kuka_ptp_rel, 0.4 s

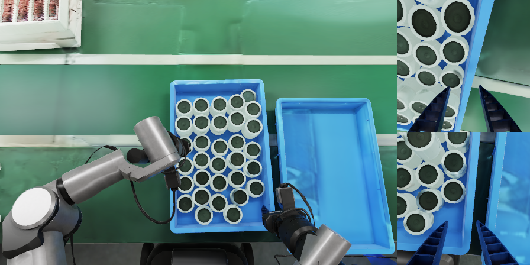R joints 3 -63 22 -146 146 -81 138, 244 -249 124, 33 5 -94, 12 -99 -1, 49. L joints -72 39 -67 -83 -110 -77 18, 427 78 126, 9 -5 -100, -21 98 -6, 48. Camera 294 6 978, 23 -2 -97, -1 -100 2

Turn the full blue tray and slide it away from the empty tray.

R: PTP_REL {A1 4.20, A2 -0.22, A3 -1.37, A4 -2.26, A5 1.66, A6 -1.55, A7 4.75}
R: GRIP(39.6)
L: PTP_REL {A1 -3.86, A2 0.74, A3 -6.21, A4 0.64, A5 -0.88, A6 4.08, A7 7.08}
L: GRIP(40.0)
